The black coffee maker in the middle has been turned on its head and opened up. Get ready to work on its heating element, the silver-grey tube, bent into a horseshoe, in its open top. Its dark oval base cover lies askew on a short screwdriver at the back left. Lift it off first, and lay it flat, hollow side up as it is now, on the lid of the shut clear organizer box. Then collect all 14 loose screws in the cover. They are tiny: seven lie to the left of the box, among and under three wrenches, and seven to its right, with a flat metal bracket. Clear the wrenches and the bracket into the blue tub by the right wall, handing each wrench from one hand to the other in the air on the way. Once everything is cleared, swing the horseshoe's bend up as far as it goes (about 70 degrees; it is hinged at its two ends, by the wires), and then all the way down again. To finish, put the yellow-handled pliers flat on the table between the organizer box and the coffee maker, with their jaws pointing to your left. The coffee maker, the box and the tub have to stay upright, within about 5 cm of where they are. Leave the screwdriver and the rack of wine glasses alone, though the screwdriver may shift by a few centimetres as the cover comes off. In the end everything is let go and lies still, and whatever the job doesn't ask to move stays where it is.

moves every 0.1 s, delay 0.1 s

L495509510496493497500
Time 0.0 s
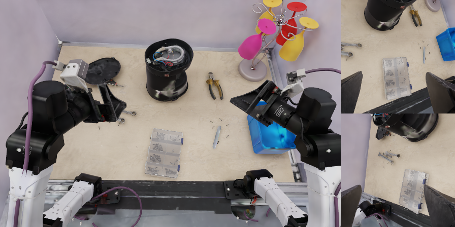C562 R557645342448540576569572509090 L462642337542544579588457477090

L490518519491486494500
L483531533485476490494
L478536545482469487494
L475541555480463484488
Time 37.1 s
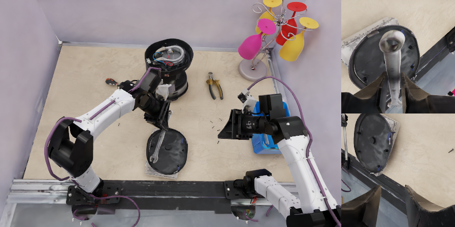C562 R549689333434569530575562522036 L508704347560580504578443473017

R441493512501509511500 L562455516499475482490
R447500522502510507500 L543457515502485485490
R452508529503511505500 L528462514504491489490
R461513532504511504500 L519464513505494490490
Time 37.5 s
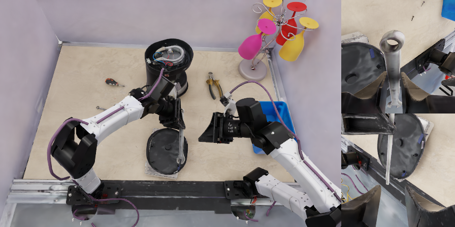C562 R532691331430565528571567521036 L520702348563576512577437491017

R466512532505509504500 L516464510506497490490
R474505527506508505500 L516464509506498490490
R477498524507506505500 L516464509506499490490
R484495518507504504500 L515466507506499491490
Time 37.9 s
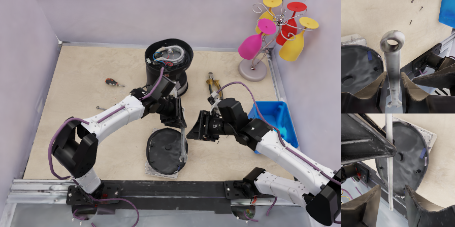C562 R525698337432566531572567516036 L521699350564575515576436493017

R489494514506503504500 L511474504505500493490
R493493511505503503500 L505484499503501495490
R494494508504502503500 L500491497501501497490
R495494507503502502500 L499493497
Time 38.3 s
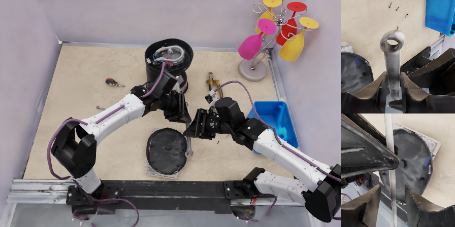C562 R523698338431565533572568517036 L524694352568571518573432491017

R495495507503502502500 L499495497
R496496506503502502500 L499499497
R497496504 L499503498
R498498502 L498504499
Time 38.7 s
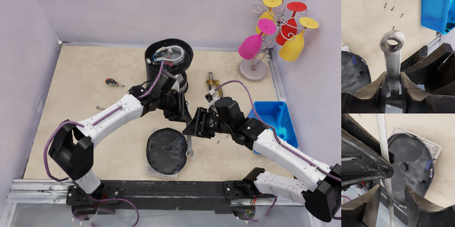C562 R522696340431563536571569517036 L524692351570569518572431490017

L498505499
L498505500
L498505499
L498505499
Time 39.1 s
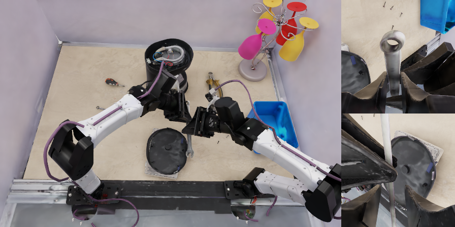C562 R522696340430562536570569517036 L524692351570569518571431489017

L499505499
L499503499
hold
hold
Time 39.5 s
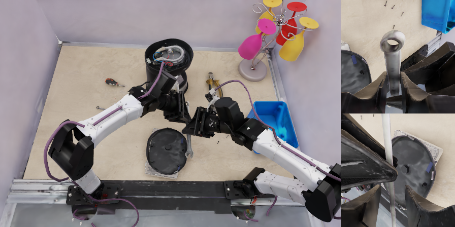C562 R522696340430562536570569517036 L524693350570570517572431490017

R501499499500500500464
R501500499500499500464
R501500499500500500477
R501500500500500500494
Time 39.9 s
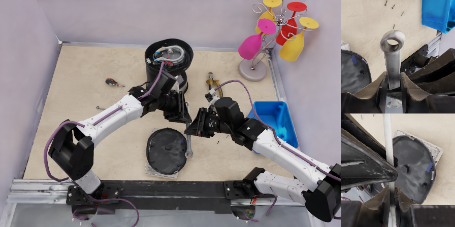C562 R522696340430562536570569517007 L524693350570570517572431490017

R501500500500500499494
R501500500500500499494
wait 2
L500501501501500501516
L500501501501500501516
L500501501500500501515
R498497501 L499501501
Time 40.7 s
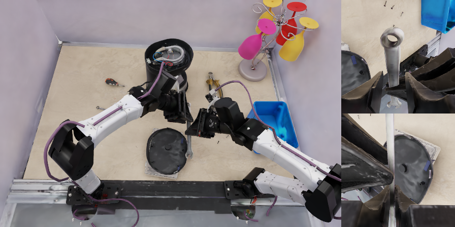C562 R523698339433565535573567515007 L524693351570569518571431490031

R496494503502499503494 L498502501
R495493504502499503494 L499501500
R495493504502499503494
R496493503502499503494 L492495498
R496493503502499503494 L485488497
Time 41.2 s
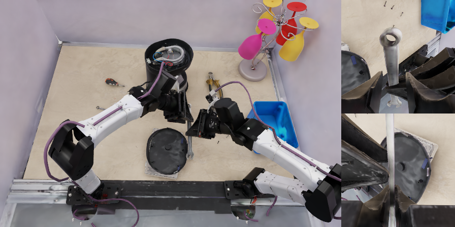C562 R523698339433565536573567515007 L524693350570570517572431490031

R496494503502499503494 L468481498498495503500
R496495502 L453475501496490504500
R506495502 L436484509490479509500
R516496503 L427497514484471513500
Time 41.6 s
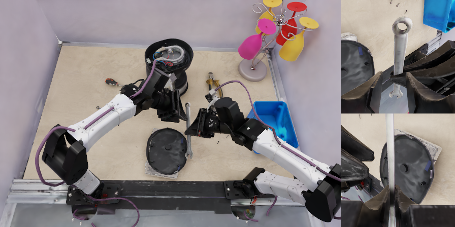C562 R522697340431563536571569517007 L513687351567571521574432497031

R530496504 L423518518477464518500
R541495503 L422532521473460520500
R549496497498495493494 L422537522472458521500
R553498493495490487494 L423540523472457521500
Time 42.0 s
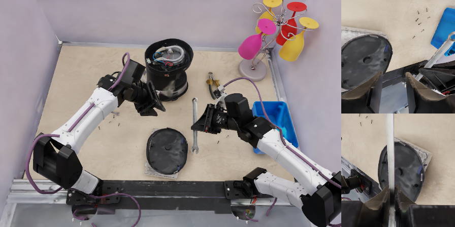C562 R532694345431560541570569516007 L491689358548584527576445535031

R556499490492485480494 L424543524471457521500
R557497489490481477494 L423543522471457521500
R563500486488478473494 L423541522471457521496
R569503480485476470494 L422540520471456522500
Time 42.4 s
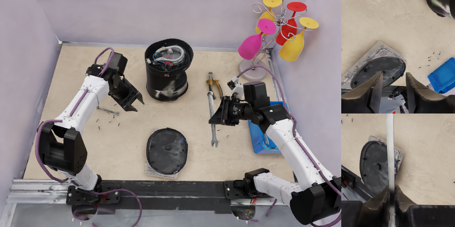C562 R549691351442574534581554522007 L470699368524595520560470574031

R580502477483474466494 L420540519474462520500
R589500476482473462494 L419541517477468517500
R596499475481472459494 L420548514483480512500
R600497473479471458494 L423553514488488509500
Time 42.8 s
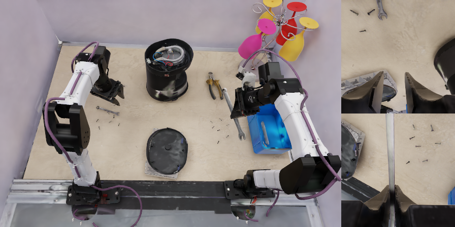C562 R572690356463591521589528535007 L448709378506600506533492594028

R601495471478472459494 L441559509492496506500
R602491472478474461494 L458563508495501505500
R599498473481481472494 L477558503496503504500
R596505476483487482494 L489554496495503503500
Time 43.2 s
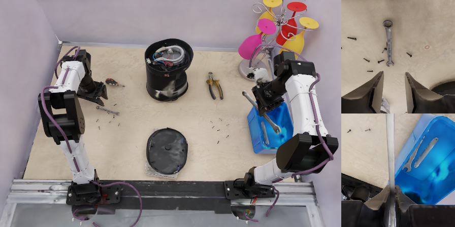C562 R600689358494599509586500551007 L432724382503600504527496596028

R572529475485491490494 L493539493495502503500
R547548478486492494494 L495526492495502503500
R518560480488492497494 L495518491495502503500
R503564481490493499494 L496516488494501502500
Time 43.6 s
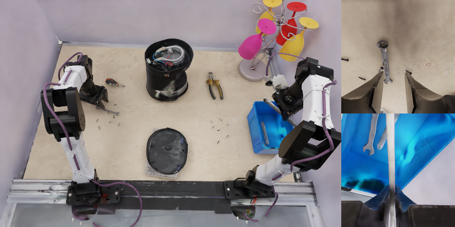C562 R619704356501600502584498555007 L432730384503600505529494596028

R501555483492496499494 L496516486493501502500
R500549486493498499494 L496516485492501502500
R500538487493499499494 L497519486492501502500
R499532485492500499494 L497521489494500502500
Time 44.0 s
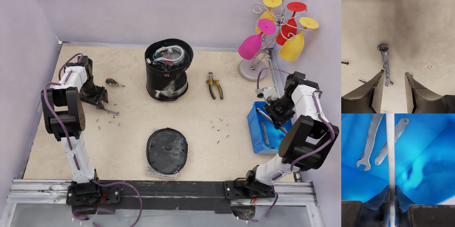C562 R619717356502600503582497557007 L432732383502600503530497595028

R497525482494499501494 L498515492496500501500
R496520482497498503494 L499507496
R495518483500498505494
R494515485502497507494 L499502500
